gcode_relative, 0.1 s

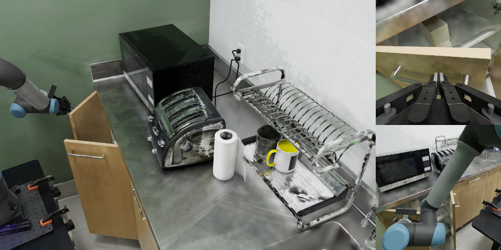R 461 536 -66, 74 -34 -58, -57 -78 -26, 1. Camera 122 -1112 1009, 44 67 -60, 83 -55 0

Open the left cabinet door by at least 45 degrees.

G91 G1 X-1.2 Y2.4 Z0.4 A0.2 B-0.1 C-0.4 S0.0
